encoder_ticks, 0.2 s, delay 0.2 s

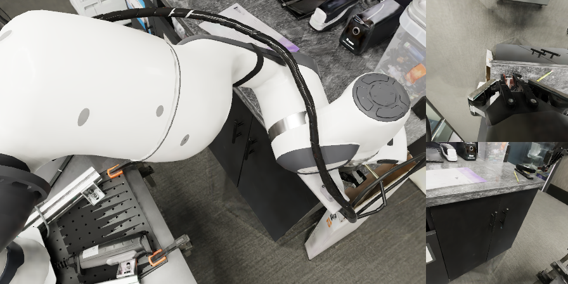R joints -14 35 0 -94 7 141 -26, 719 -168 73, 21 2 -98, -12 99 0, 25. Camera 367 -263 706, 22 39 -89, 87 -49 0
1891,2444,2046,974,2133,3650,1747,25

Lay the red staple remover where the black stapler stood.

1968,2431,2023,973,2111,3647,1901,0
